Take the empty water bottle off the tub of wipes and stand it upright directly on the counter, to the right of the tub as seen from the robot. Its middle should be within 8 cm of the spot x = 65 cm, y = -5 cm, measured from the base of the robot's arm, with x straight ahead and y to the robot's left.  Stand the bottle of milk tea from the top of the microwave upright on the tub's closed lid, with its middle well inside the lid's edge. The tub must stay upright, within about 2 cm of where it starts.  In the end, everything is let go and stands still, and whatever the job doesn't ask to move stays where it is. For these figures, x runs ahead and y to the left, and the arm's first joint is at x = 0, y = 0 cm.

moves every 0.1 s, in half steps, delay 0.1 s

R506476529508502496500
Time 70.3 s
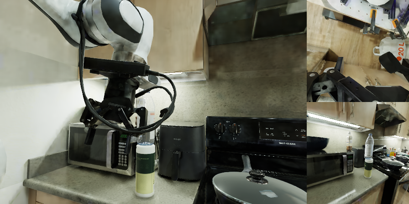C497 R472526344482597482403485518088e422442256

R510452559517506493500
R514424594526508487500
R515406616533512484500
R515396628536514484500
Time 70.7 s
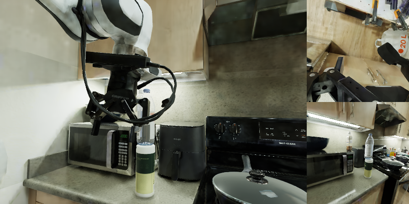C497 R474519351486599490402488518088e422442256

R517394632538514485500
R517396632538514485500
R518398633538514485500
R518400633538514485500
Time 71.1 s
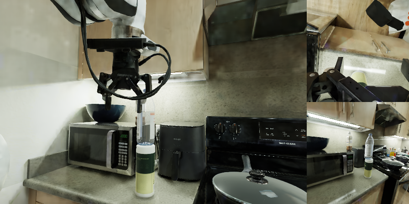C497 R477503369496599510403494522088e423441257

R518398633536514487500
R518398633536514487500
R518398633536514487500
R519400636536512487500
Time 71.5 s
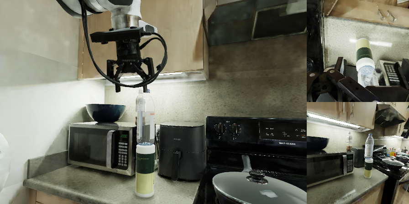C497 R481488388507595529404498527088e424439261

R519400636536512487500
R519406639529510491500
R520410642521508495500
R523428634511506498500
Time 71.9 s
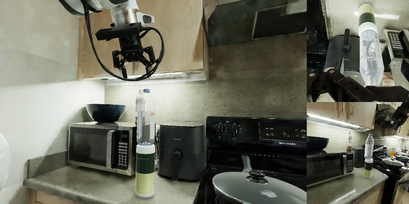C497 R483473406516588544405501532088e426436269

R524444622504504501500
R525460606
R523470588
R519476570
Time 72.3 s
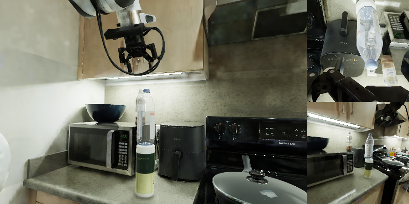C497 R485465422517586548405500533088e430433281

R513482554
R510486541
R510490531
R509492526
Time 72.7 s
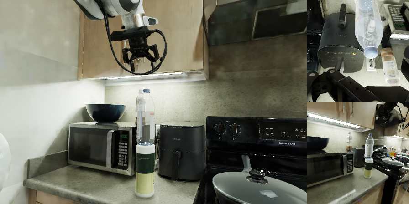C497 R487462430516586549405499533088e434432289

R508494520
R508494520
R506494519
R506496516
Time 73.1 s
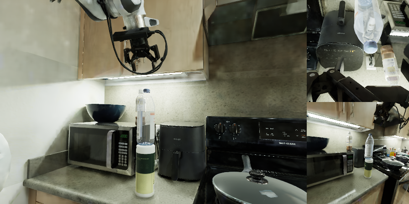C497 R487461434516586549405499532088e435432292

R506498509
R507500505
R506502502
R506502499
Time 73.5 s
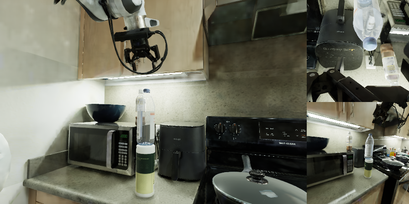C497 R488460436516586549405499532088e436432294

R504502498
R504500498
hold
hold
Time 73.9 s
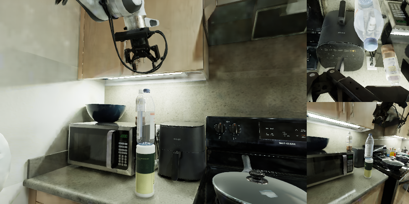C497 R488460435516587547406500533088e436432295

hold
hold
hold
hold
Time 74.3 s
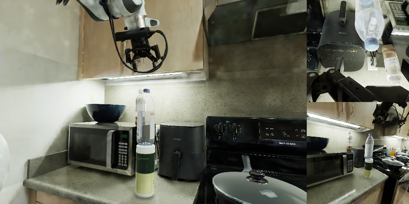C497 R488460435517587547406500534088e436432296

hold
R500526517
R500550534
R501548533
R504560542
R506566546
